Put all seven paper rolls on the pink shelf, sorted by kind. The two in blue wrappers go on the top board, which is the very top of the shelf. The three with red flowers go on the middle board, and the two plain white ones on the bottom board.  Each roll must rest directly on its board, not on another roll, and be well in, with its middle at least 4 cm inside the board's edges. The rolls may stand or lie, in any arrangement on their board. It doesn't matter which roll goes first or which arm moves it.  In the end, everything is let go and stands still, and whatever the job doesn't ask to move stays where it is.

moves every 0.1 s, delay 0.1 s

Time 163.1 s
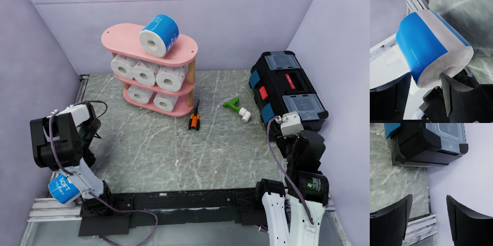C558 R602662335543543580578438492055 L392696306451559436556578528048

L496506516512501503460
L497492514510501502460
L498482515511500502461
L498474515511500501462
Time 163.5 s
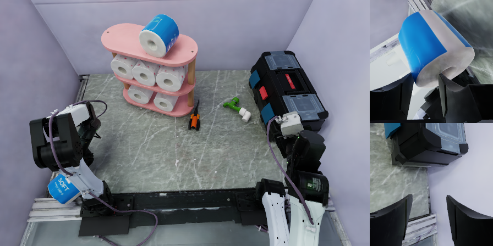C558 R602662335543543580578438492055 L391694307449559437555578529038

L499472511509500501463
L499473502506502499464
L501478494500502498464
L502482489496502497490
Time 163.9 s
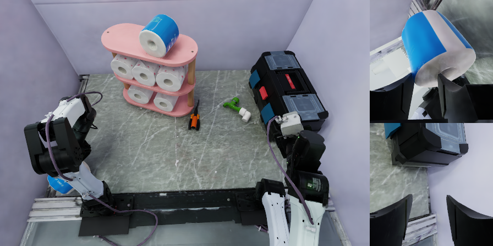C558 R602662335543543580578438492055 L390690314447566447552575541036

L503485488494501497490
L503486488494501497490
L503486488494500497490
L503487488494500497490
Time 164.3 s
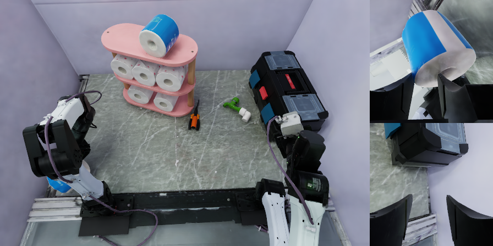C558 R602662335543543580578438492055 L389690314446567448553574541036

L503487488494500497490
L504488487493500498490
L504489487493500498490
L504490487492500498490
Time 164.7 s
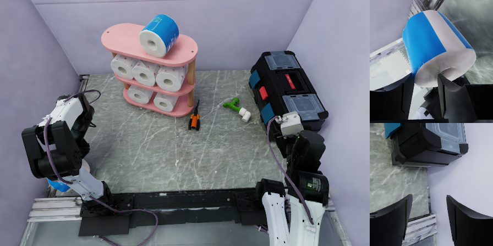C558 R602662335543543580578438492055 L389689315447568450553573543036

L504490487492500498490
L503490487492500498490
L503490486491500498490
L503490486491500498490
L508487491495500490490
L514485496499499482490
L515482499504498478490
L515481499507497478490
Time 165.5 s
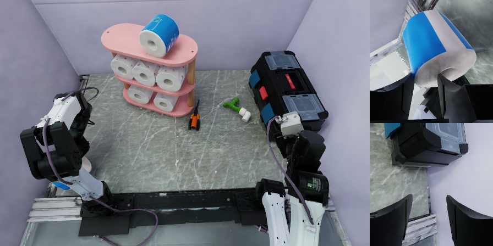C558 R602662335543543580578438492055 L391688317452574453558567547036

L515483498508497478490
L515486498508497478490
L515488500508497478490
L515490502509498479490
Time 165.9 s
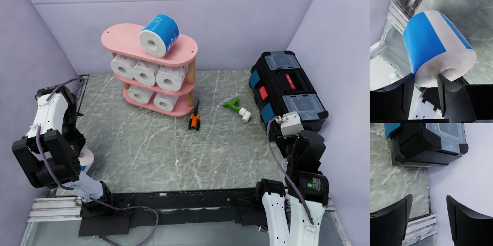C558 R602662335543543580578438492055 L393684321467587464565549559036

L516493504511498479490
L517495506512497479490
L518500506513496479490
L518504509514496479490
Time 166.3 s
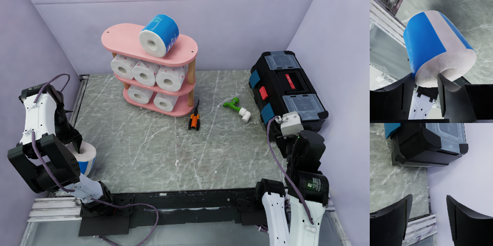C558 R602662335543543580578438492055 L396681323484595474569530566035

L518508514515496480490
L518511519517496481490
L518515525519494482490
L517518530521492482490
